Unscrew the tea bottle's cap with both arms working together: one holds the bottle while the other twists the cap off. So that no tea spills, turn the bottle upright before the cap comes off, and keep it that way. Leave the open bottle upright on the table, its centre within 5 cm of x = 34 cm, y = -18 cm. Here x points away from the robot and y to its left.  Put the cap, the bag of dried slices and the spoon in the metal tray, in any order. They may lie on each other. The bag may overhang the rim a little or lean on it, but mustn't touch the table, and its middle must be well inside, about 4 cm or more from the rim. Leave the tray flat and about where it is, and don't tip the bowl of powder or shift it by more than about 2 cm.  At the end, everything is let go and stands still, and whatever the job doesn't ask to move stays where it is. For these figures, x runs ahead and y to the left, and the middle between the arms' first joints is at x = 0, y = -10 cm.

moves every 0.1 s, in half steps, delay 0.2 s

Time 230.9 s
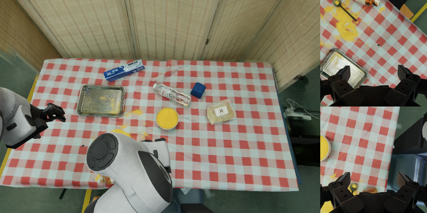C569 R493661255528596498516493401085e540548170 L404645286502600501418502443085e416548171

R334612486490494480500 L471520537498536505500
R335614484488494479500 L485512523497522503500
R350618482488496479500 L492508514497512503500
R363620484490496478500 L497506508497508503500
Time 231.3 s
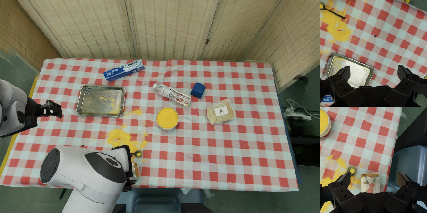C569 R470674252539592500521491403085e530550197 L399648293501600501406502466085e415547180

R415612492494500483500 L496506506497506503500
R461600500497502486500 L495506504497506503500
R492566507499504492500 L493506505
R504532511502502493500 L495506504
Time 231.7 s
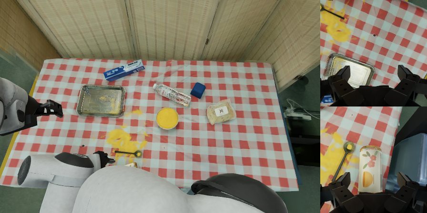C569 R452690248546589497524485404085e518562222 L399648294501600501405501469085e415547181

R502508512 L496504501
R497498510506500498500
R498498507
R500500504
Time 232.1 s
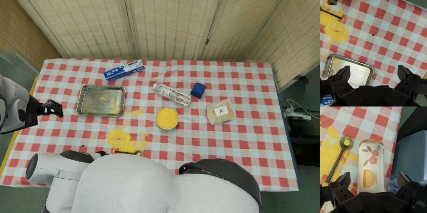C569 R452696248548588495522482404085e514567227 L398649294500600500405500470085e415547182

hold
hold
hold
hold
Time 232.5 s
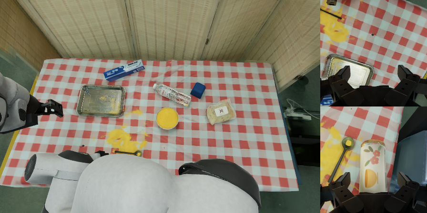C569 R452696249548588497523484404085e514567227 L398649295500600500404499470085e415547183

R501502502
hold
hold
hold
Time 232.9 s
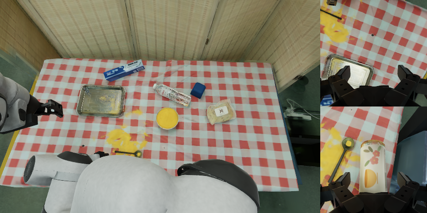C569 R452696249549587497523485404085e514567227 L398649294500600499405499470085e415547183

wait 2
R508520499
R519538499
R530554499
R537568497
R538568492
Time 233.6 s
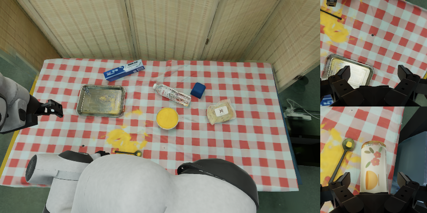C569 R453697250549587498522484404085e513568227 L398649294500600499405499470085e415547183

R535564491
R526548490
R520534490
R512520491
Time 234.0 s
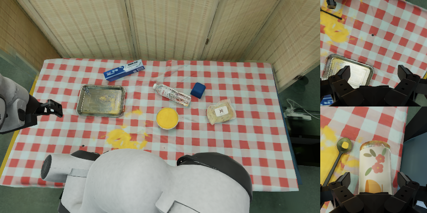C569 R458706250550586497522484404085e513570230 L398648294500600500405500470085e415547182

R508510493
R504504494
R504504494
R504504494501498504460
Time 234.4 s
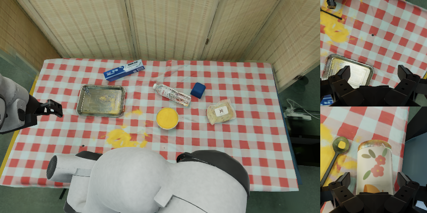C569 R460709250550586497522483404085e512572231 L398648294500600500405500470085e415547182

R504504494501498504460
R507502495501498502460
R507500497501500502460
R506498500501500502460
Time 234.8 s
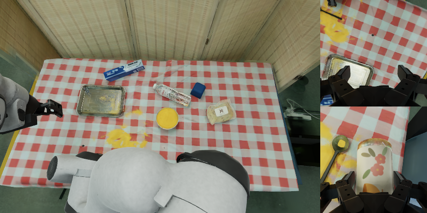C569 R459710249549587497523484404066e512572231 L398648294500600500404500470085e415547182

R506498500501500502460
R506498500500500500460
R506498500
R506470500
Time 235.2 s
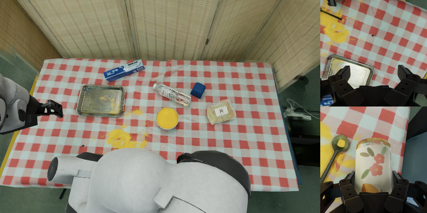C569 R459710249549587497523484404061e513571231 L398649294500600499404500470085e415547182

R507442502499500503490
R523414509494496517490
R535390514488492535490
R562392523478486555490 L528498496502504499476
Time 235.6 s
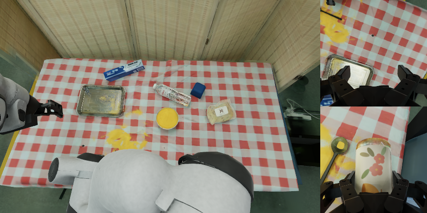C569 R460709249548588498523485404061e515569229 L398649294500600499404500470085e415547182

R587404531477482564490 L557496487502510499476
R583430528487484550490 L555496488502508499477
R581448522489484545490 L597494478502514499492
R550464509492486535490 L577494483502510499500
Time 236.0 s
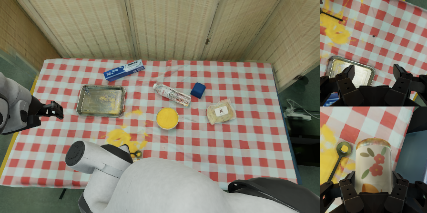C569 R466698252523597488532481407061e528557219 L401649293500600499404500473065e415547181

R533466507488484541490 L610494475500516500500
R521466511491486538490 L584494479499512498500
R529464519487484544490 L611494471499516498500
R522466519489486538490 L583494477499510498500
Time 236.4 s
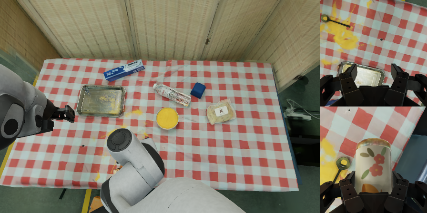C569 R478695254503598482540482410061e535550206 L413648291499600500402499480061e415547177

R533464524484484549490 L613494470499514498500
R520466520487486539490 L585494476499510496500
R530464523478482553490 L615496469499514496500
R538462526471480565490 L640498462498518494500
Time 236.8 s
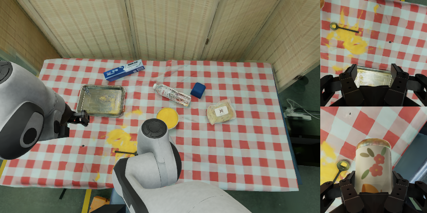C569 R485693257485596476547485413061e537549202 L425648288498600501401498488061e415547174

R546460532463476578490 L669504455498524494500
R550460547460478586490 L690508449497526493500
R544468558458478591490 L695516449495526493500
R536478566455480594490 L692520453497526493500
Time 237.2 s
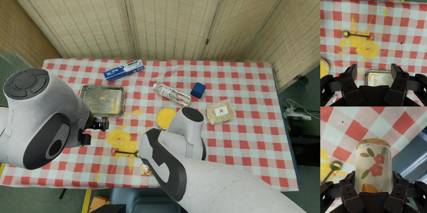C569 R498691256466585461558486420061e542549205 L444647283497600501400497499061e416547173

R517510562462482579490 L688530458497526493500
R507540557470484563490 L687540463495526493500
R486564546482488543490 L688548465494524496500
R472570534489488532490 L693552467492524497500
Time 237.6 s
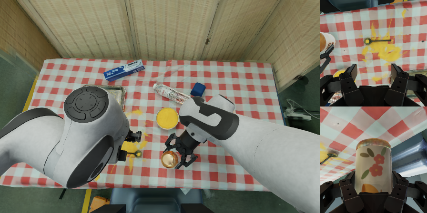C569 R509689260443560444566493425061e554556222 L470649275498600503401498515061e417547174

R468550529496490523490 L689558473492522497500
R472534528500492517490 L682564478490522495500
R477510530501492515490 L637574488490514495500
R481506529504492511490 L595582498490506495500
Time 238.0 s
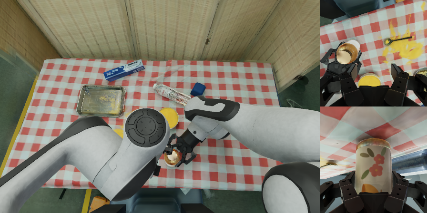C569 R509701262438549439568495427061e563567237 L493654268498600504405497530061e424546181

R481506529504494511490 L559564503490500495500
R481506529504494511490 L536542505492498495500
R481506529504494511490 L529518504494496496500
R481506529504494511490 L529504504494496496500
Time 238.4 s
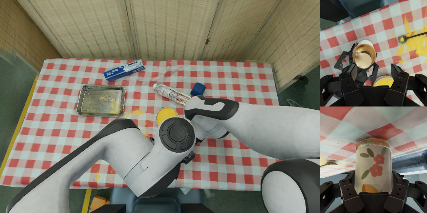C569 R509701262438548438568495427061e563569238 L505664267498600503407497536061e431547190

R483506528504494509490 L527502505496496495500
R488506524501496508490 L527502503494496496500
R494506517 L523506500494496496500
R498506511 L519510499495498498500
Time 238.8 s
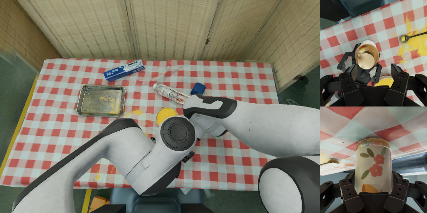C569 R507701264438548438570499429061e563570240 L506665267499600502406498535061e432547191

R501506508 L512510498
R502506506 L506508498
R502506506
R502506506
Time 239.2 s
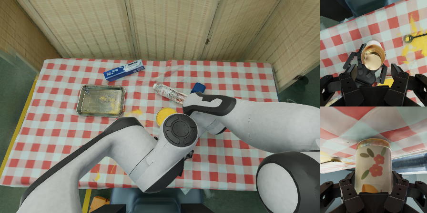C569 R506701265437546437571499429061e563571241 L508666267500600500406500534061e434547193

R502506506 L496494500
R502506506 L496494500
R502506506 L496494500
R502506506 L496494500
R502506506 L497496497
R502506506 L497496497
R502506506 L497496497
R502506506 L497496497
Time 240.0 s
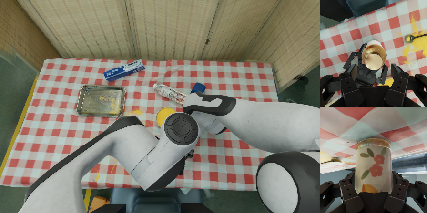C569 R506701265437546437571499429061e563571241 L509666268500600500406500534061e434547194

R502506506 L497496497
R502506506 L495498498
R502506506 L495500498
R502506506 L495500498
R502506506 L497502497
R502506506 L497502497
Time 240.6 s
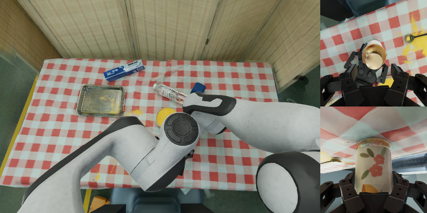C569 R506701265437545437571499429061e563571241 L509665268500600500406500534061e434547193

R502506506 L497502497
R502506506
R502506506
R502506506
R502506506
R502506506
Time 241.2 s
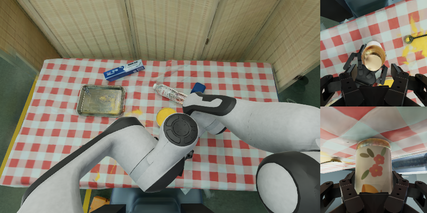C569 R506701265437545437571499429061e563571241 L508666267500600500406500534061e434547193

R502506506
R502506506
R502506506 L502522499
R502506506 L501540497
R502506506 L502554499
R502506506 L503564501
R502506506 L507560506
R502506506 L510552509
R502506506 L512536510
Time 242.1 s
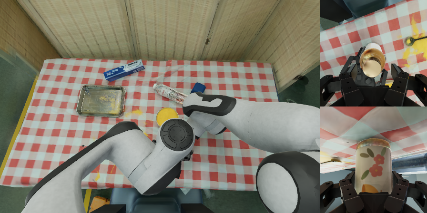C569 R506701265437545437571499429061e563571241 L507671266500600500406500534061e434547194

R502506506 L513524512
R502506506 L511516513500500500460
R502506506 L511512511500500500460
R502506506 L511510511500500500460
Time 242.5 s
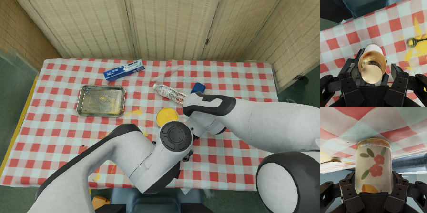C569 R506701265437545437571499429061e563571241 L507675265500600500406500534061e436548196

R502506506 L511510513500500500460
R503506503 L505512513501500502464
R503506503 L505510513501500502464
R503506503 L505508513501452502464
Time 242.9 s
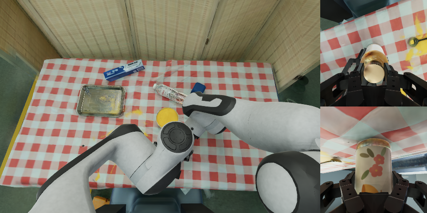C569 R506701265437546437571500430061e563571241 L508674265501600500406501534036e436548196

R503506503 L505506513501406502490
R503506503 L504504511499374503490
R503506503 L502504512499396503490
R503506503 L501502513499388503490
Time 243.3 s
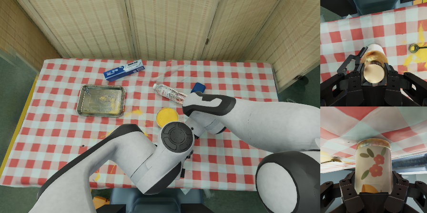C569 R506701265437545437571500430061e563572241 L508674265501600500401501510036e436548196

R503506503 L498500511499376503490
R503506503 L496500512499362503490
R503506503 L495498510499394503490
R503506503 L493498509499388503490
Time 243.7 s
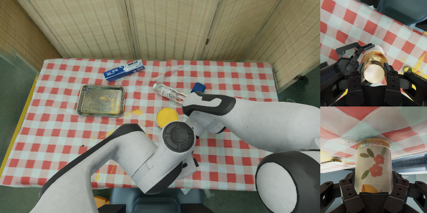C569 R506701265437545437571500430061e563572241 L509674266501600500412501452036e437548196

R503506503 L493496509499374503490
R505506502 L492494507499360503490
R505506502 L492494507499392503490
R505506502 L489496504499386503490
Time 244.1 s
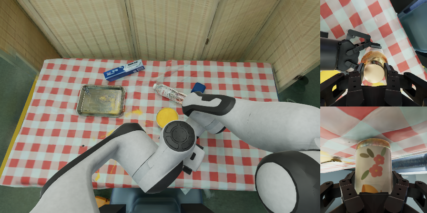C569 R506701265438545436571500430061e563572242 L510674266501600500456501410036e437548196

R505506502 L490478502499420503490
R505506502 L489458500499448503490
R505506502 L489438498499476503490
R505506502 L489420498499488503490
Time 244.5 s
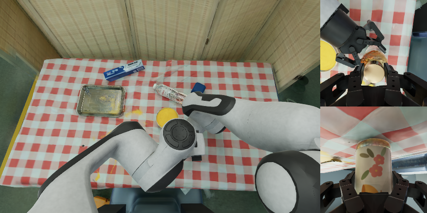C569 R506701265438545436571500430061e563572242 L510672267501600501505501400036e436548196

R505506502 L489428498499492503490
R505506502 L490446495500492500490
R505506502 L495468491500494500490
R505506502 L496482489
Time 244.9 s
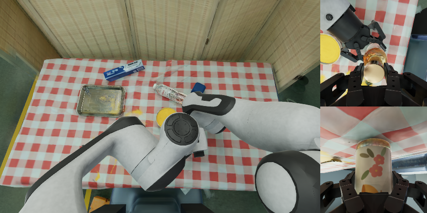C569 R506701265438545436571500430061e563572242 L509665268500600500510500401036e434547193

R505506502 L496488489498494501490
R505506502 L496490489498494501490
R505506502 L496488491
R505506502 L498488494
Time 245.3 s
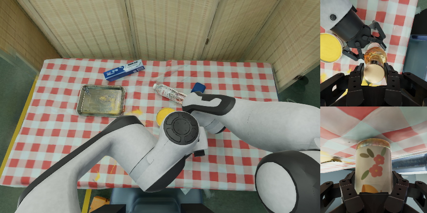C569 R506701265438545436571500430061e563572242 L509664268500600500511500401036e433547192

R505506502 L497490497
R505506502 L497494499
R505506502
R505506502
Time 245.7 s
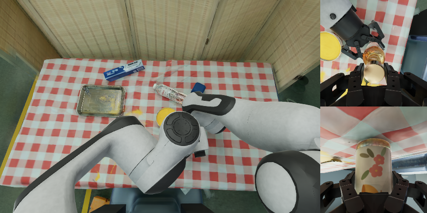C569 R506701265438545436571500430061e563572242 L509662267500600500513500401036e433547191

R505506502 L499506498
R505506502 L499506498
R505506502 L499504498
R505506502
R505506502
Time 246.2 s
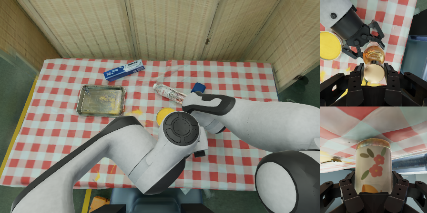C569 R506701265438545436571500430061e563572242 L508662267500600500513500401036e433547191

R505506502
R505506502
R505506502501502497524 L498478505
R505506502501502497524 L493454509
R505506502501502497524 L458452535500490500490
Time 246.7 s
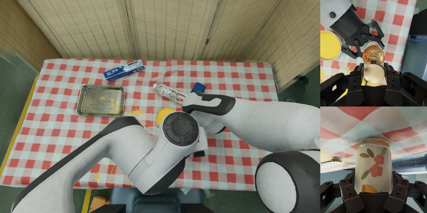C569 R506701265438545436571500430061e563572242 L508662267500600500513500401036e432547190

R505504502502502499519 L422456564500482500490
R518480514500500500506 L385480591500474500490
R534458532 L363504608498470501490
R555438554503500497500 L354524611498470501490
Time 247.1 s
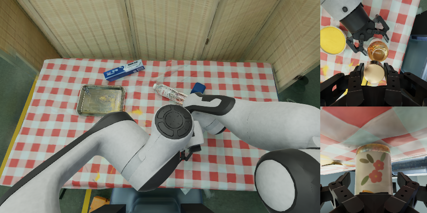C569 R507703266437546437570499429085e564573242 L503657271500600501519501402036e430547189

R571422567502502493500 L354536611499472503490
R596420583507510474500 L359546614499472503490
R615420593511514455500 L365552618501474502490
R626422600516518440500 L365558622501474504490
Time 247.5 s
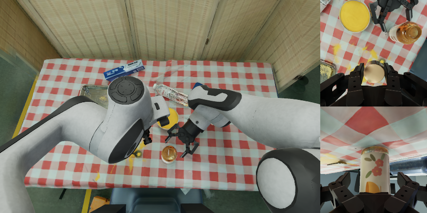C569 R513699274438548438571500429085e565572242 L481658286501600500538499408036e428547191

R627420602517520433500 L364560627500474504490
R625430602520522430500 L366562630500474506490
R623440603520522428500 L367564634500474506490
R620454602517522427500 L368570636500476506490
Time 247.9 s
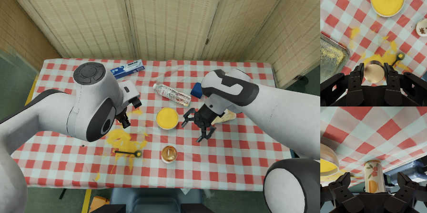C569 R533693291450568447564488424085e564567237 L460665301503600500554499416036e428548200

R619464604515522428500 L367574634500476504490
R618476607513524429500 L367580634500476504490
R619482611513524429500 L369582633499474503490
R611502605511524434500 L369584633499474503490
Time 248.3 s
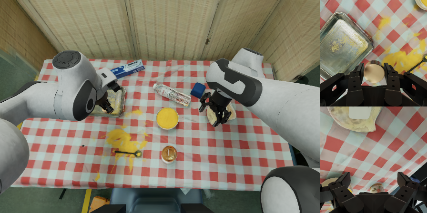C569 R554688307475588459550475417085e561565235 L440673316501600501568500426036e428552214

R603518602510524441500 L369586633499474503490
R569540574506520459500 L373588632499476503490
R540554549503514475500 L376588629499478503490
R516540524501510487500 L405594605499486503490
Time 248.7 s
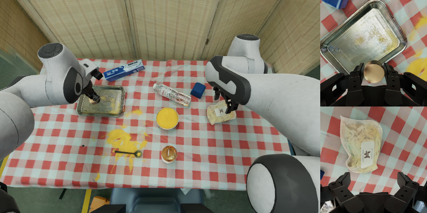C569 R572689322503594466532467411085e559569240 L420684332501600500579499439036e426561230

R506516510502508493500 L432596579499492503490
R502492506502508495500 L466600551
R501476504503508497500 L486598535
R501472504503508497500 L495580527501506502490
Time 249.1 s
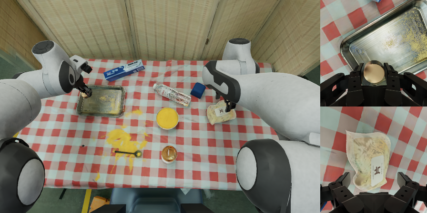C569 R575698326508594466528465411085e559575246 L406696344501600500586499448036e423572243

R500474500503508497500 L498562524501506502490
R499476496501506497500 L496538523501506502490
R497480493 L496520523503506501490
R496484491 L493510522503506501490
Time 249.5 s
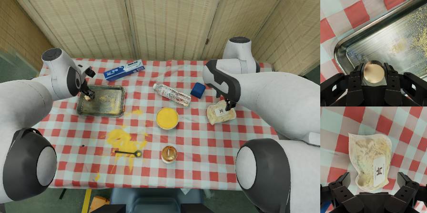C569 R575697328509594467526466410085e559575246 L405707345501600499586499449036e423578249

R496490491 L495508521503506501490
R496498491 L494510519503508501490
R498502490 L494510517501508502490
R499506492 L495512515501506502490
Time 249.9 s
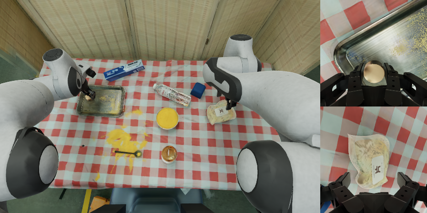C569 R575694328509594467524466409085e558574245 L405708346501600499586499449036e423579250

R500504494 L494512511
L494508507
L495504504
L496498501
